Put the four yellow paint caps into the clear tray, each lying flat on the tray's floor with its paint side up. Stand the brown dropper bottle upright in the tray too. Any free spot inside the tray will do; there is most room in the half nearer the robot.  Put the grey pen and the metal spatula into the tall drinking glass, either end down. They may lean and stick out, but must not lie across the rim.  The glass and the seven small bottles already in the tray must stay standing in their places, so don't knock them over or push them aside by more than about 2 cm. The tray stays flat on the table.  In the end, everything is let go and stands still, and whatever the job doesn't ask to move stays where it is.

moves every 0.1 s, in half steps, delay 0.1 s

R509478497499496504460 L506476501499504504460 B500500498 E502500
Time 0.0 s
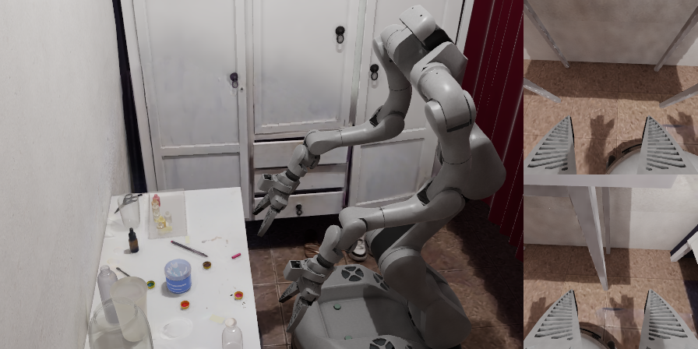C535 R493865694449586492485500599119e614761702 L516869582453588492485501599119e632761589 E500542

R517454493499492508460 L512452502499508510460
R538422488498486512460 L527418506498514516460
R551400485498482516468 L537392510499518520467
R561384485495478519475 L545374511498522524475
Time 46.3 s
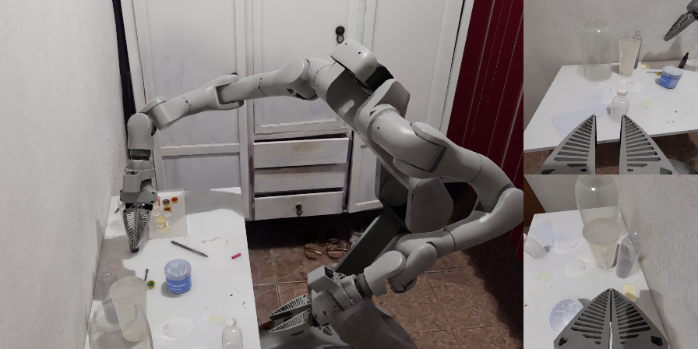C535 R407784569495582443400499508000e474724669 L504793505417555502502499600041e651722535 E500542

B514509500
B510506500
B506504500
hold
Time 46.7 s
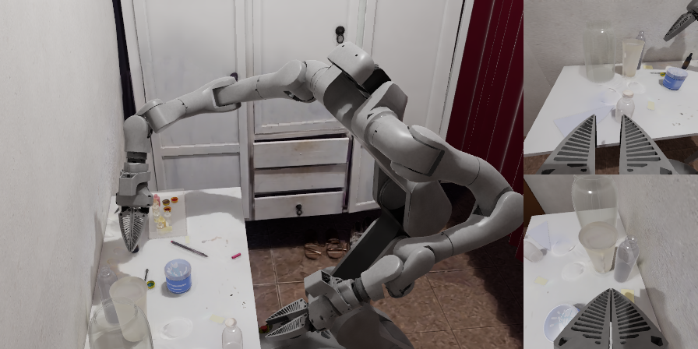C535 R405784566495582443400499508000e472724666 L502793502417555502502499600041e649722532 E500542

hold
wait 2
R500520500509502500540
R500540500517504497540
R503570499531506494531
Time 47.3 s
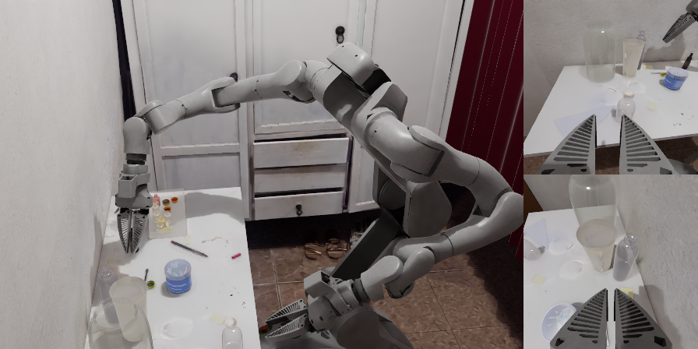C535 R405787566494584446400499509022e470724663 L502793502417555502502499600041e649722531 E500542

R498584499540506494508
R498574490538506493500
R494562489533506495500
R496546489525506498500
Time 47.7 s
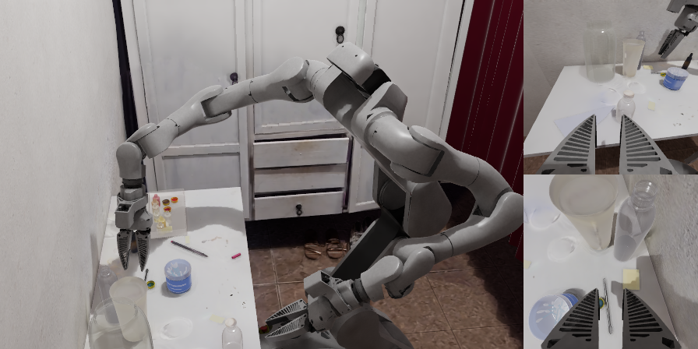C535 R405804567497596471401501512041e465723648 L502793502417555502502499600041e649722531 E500542

R498532490517504496500
R500516496510502498500
R501504498
hold
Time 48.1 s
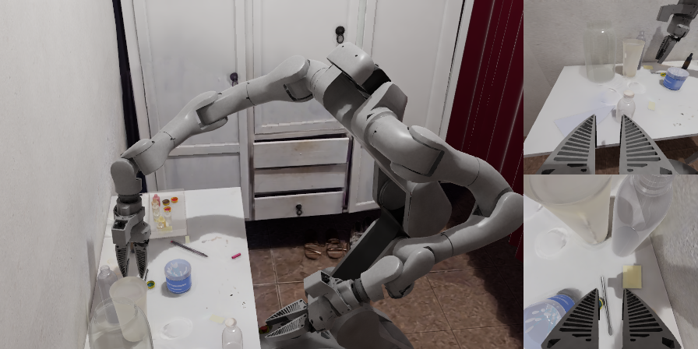C535 R404809566498598480401501515041e463722637 L502793502417555502502499600041e649722531 E500542

R503504503
R503506503
R503506503
R501504503
hold
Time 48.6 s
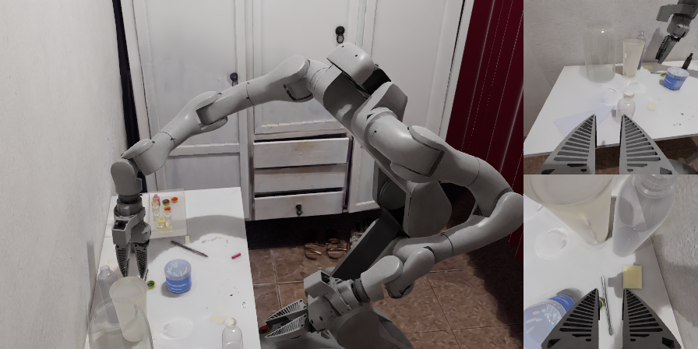C535 R405809566498598481401501515041e463722637 L502793502417555502502499600041e649722531 E500542

hold
hold
hold
R504504500505496498481
R508506501512490499481
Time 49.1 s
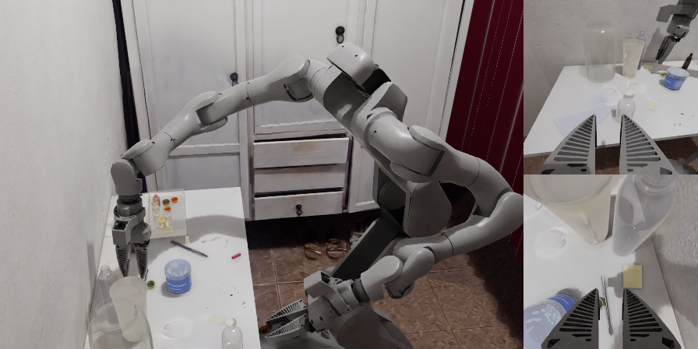C535 R405810566498598482401501515036e463722636 L502793502417555502502499600041e649722531 E500542

R514508493520480500491
R517514490527474499500
R511522485518480499500
R502528481508490501500e501488459
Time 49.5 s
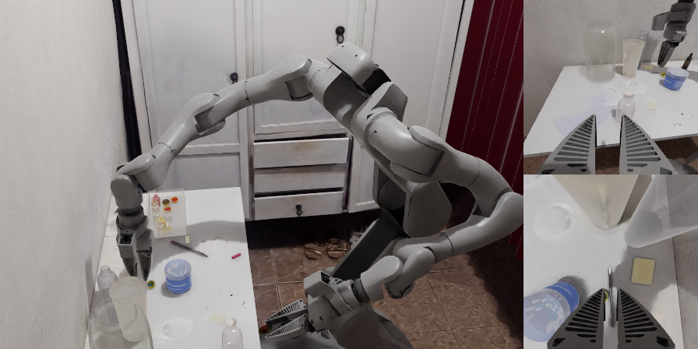C535 R408815568501600498400501502020e462719628 L502793502417555502502499600041e649722531 E500542

R503538493e503498477
R496530489
R501528494
R509526495
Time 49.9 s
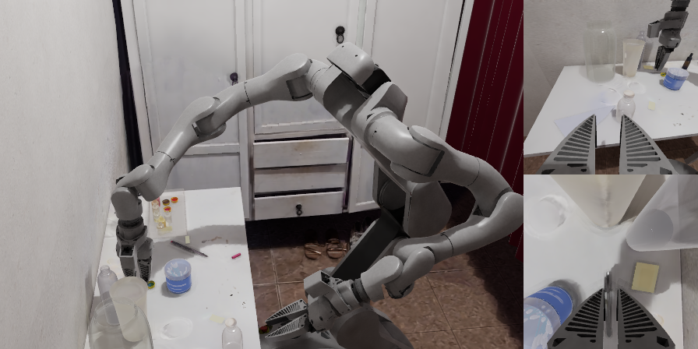C535 R407821567500600501400500500020e463719622 L502793502417555502502499600041e649722531 E500542

R507516494
R505510493
R505504493
R505502493e496494500
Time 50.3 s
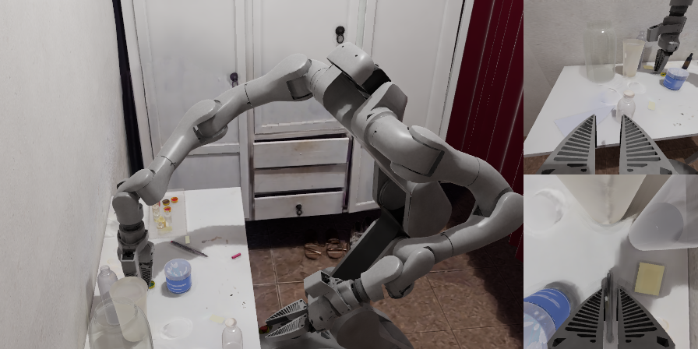C535 R408824567500600501400500500020e464720621 L502793502417555502502499600041e649722531 E500542

R503500493
R499496493
R501498494
R502500496
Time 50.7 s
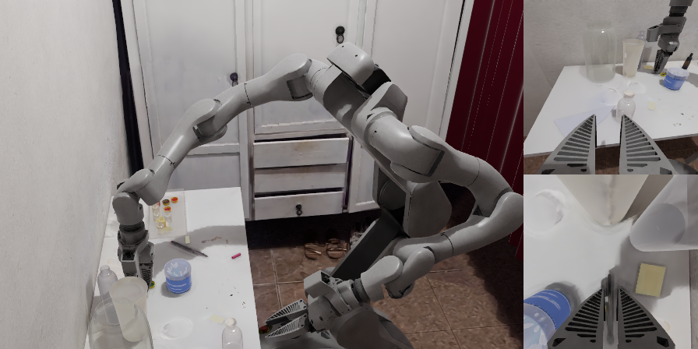C535 R408824566500600501400500500020e463719621 L502793502417555502502499600041e649722531 E500542

hold
hold
R502504501500500500495
R500506500500500500495
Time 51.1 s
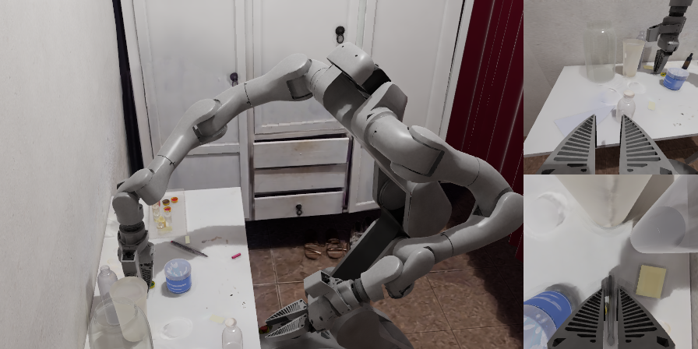C535 R408824566500600500400500499020e463720621 L502793502417555502502499600041e649722531 E500542

R502508501
R502508501
R502506501
R502504501
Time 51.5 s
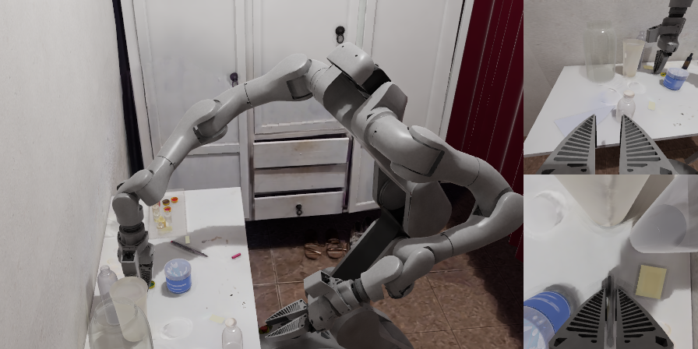C535 R408825566500600500400500499015e464720621 L502793502417555502502499600041e649722531 E500542

R502504501
hold
R502502501500500500484
R500502500500500500484
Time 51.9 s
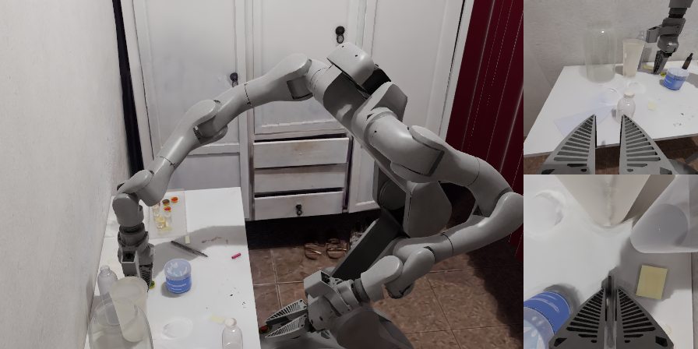C535 R408825566500600500400500499010e464720621 L502793502417555502502499600041e649722531 E500542

hold
hold
hold
hold
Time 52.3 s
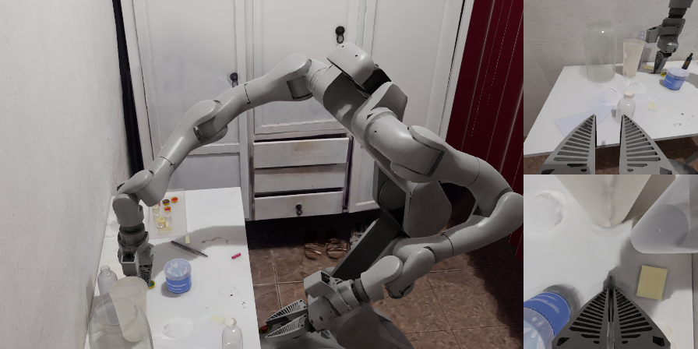C535 R408825566500600500400500499005e464720621 L502793502417555502502499600041e649722531 E500542

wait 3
R500482500498500499496
R500462500
R497444501485500500496
R496438500473500501496
R490450513473502501496
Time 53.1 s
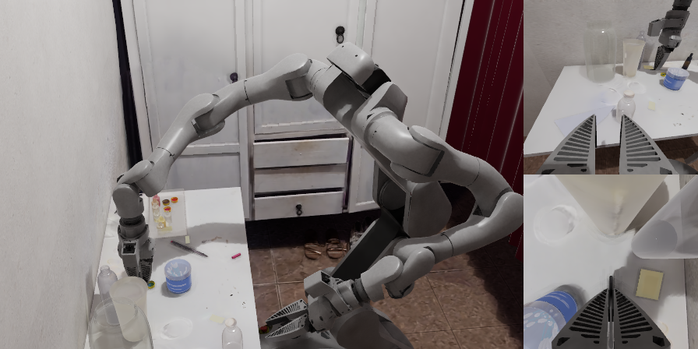C535 R409818564501600492400501498005e461718628 L502793502417555502502499600041e649722531 E500542

R495466515476502500496
R499484508487502501496
R499498508
hold
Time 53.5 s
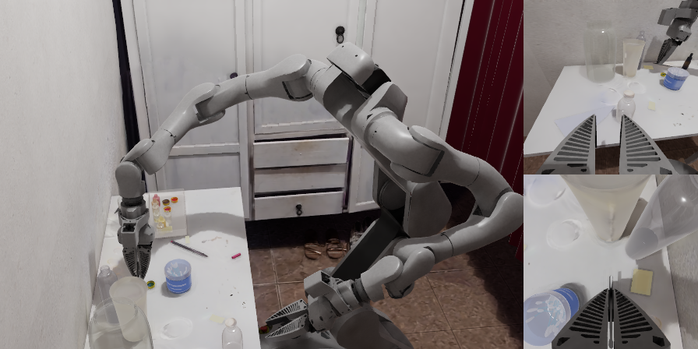C535 R408812565501598479400500499005e461718643 L502793502417555502502499600041e649722531 E500542

R498496499
R498496499
R498496499
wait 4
R498482505491510500496
R495464511480518500496
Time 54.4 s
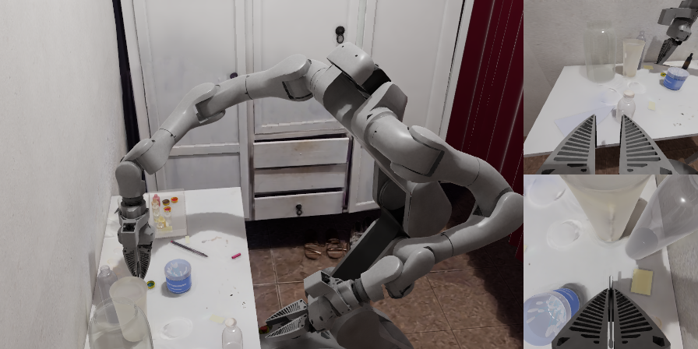C535 R408811565500597478400500500005e462718644 L502793502417555502502499600041e649722531 E500542

R493452530473530501496
R494444539468536503496
R499450552470538504496
R505460559472536505496
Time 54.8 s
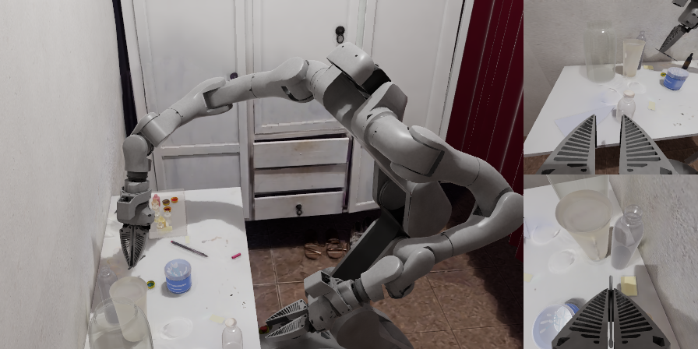C535 R404795566490589457402499521005e467721660 L502793502417555502502499600041e649722531 E500542

R506468562473534506496
R505474563474534508496
R505484559479530508496e581498595
R508496556482524505496e576488584
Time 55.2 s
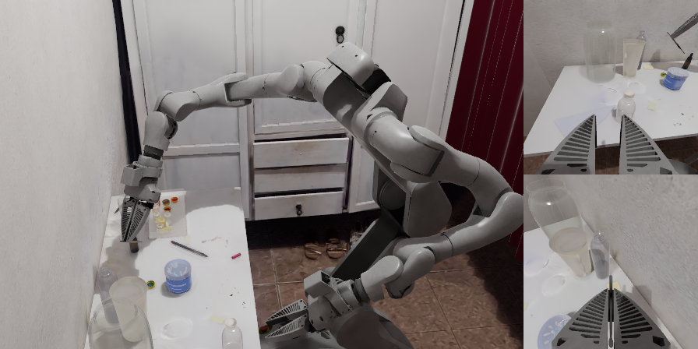C535 R401782576471577443411500545005e481725678 L502793502417555502502499600041e649722531 E500542

R495490555486522507496
R501496553488520508496
R501496557486520507496
R498498563486520507496e587532530
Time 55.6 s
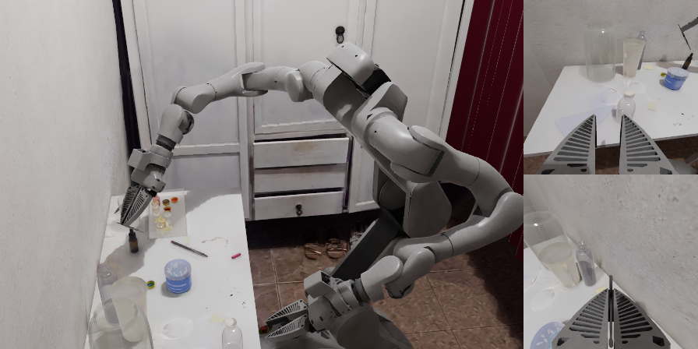C535 R397774586455566440420499559004e495724691 L502793502417555502502499600041e649722531 E500542

R493502591485524509496e605552520
R486498610483530510496
R481506623483528510496
R474504628484526511496
